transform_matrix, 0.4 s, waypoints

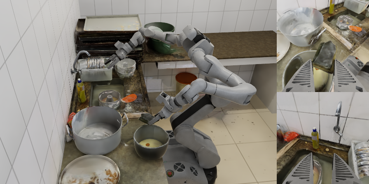R 587 -299 245, 78 25 -57, 31 -95 0, 65. L 308 368 215, 47 -37 -80, -61 -79 1, 70. Camera 517 1574 1254, -8 -82 -56, -100 10 0
right matrix: 0.541 0.309 0.782 0.587 0.179 -0.951 0.251 -0.299 0.822 0.005 -0.570 0.245; gripper: 0.065
left matrix: 0.636 -0.610 0.473 0.308 -0.483 -0.793 -0.372 0.368 0.601 0.008 -0.799 0.215; gripper: 0.070

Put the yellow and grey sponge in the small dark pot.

right matrix: 0.620 0.481 0.620 0.579 0.353 -0.877 0.327 -0.252 0.701 0.016 -0.713 0.153; gripper: 0.064
left matrix: 0.714 -0.568 0.409 0.299 -0.487 -0.823 -0.293 0.434 0.503 0.010 -0.864 0.169; gripper: 0.066
